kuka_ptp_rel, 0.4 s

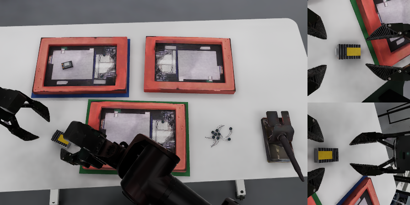R joints -19 -2 53 -99 -3 52 14, 379 233 52, 35 71 -61, 90 -44 0, 54. L joints -41 47 -39 -58 -8 -30 -89, 420 320 41, -20 -42 -88, -90 44 0, 53. Camera 161 -5 859, 39 -2 -92, -1 -100 2

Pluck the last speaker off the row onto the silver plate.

R: PTP_REL {A1 -5.72, A2 1.46, A3 4.89, A4 12.64, A5 -8.08, A6 -8.84, A7 -5.85}
R: GRIP(54.5)
L: PTP_REL {A1 1.99, A2 0.20, A3 -0.06, A4 -3.06, A5 -0.58, A6 2.49, A7 1.76}
L: GRIP(54.0)
